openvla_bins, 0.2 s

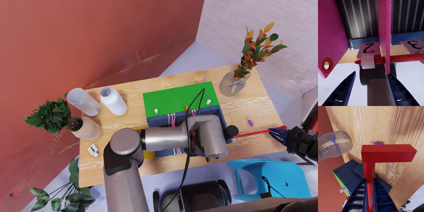R 538 122 729, -38 -28 88, 16 92 36, 12. L 174 220 712, 4 46 88, 100 -9 0, 62. Camera 895, -5 -37 -93

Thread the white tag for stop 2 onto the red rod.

128 128 128 128 128 128 0 128 126 123 128 128 128 156
